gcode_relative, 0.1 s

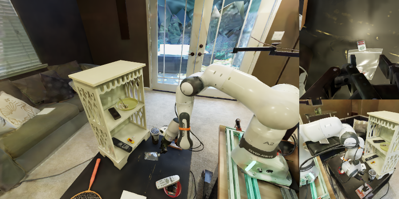R 491 -61 75, 31 15 -94, -43 90 0, 40. Camera 255 544 967, 40 -76 -52, -89 -44 -4

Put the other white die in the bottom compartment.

G91 G1 X1.1 Y0.8 Z-5.9 A0.1 B0.0 C0.0 S39.5
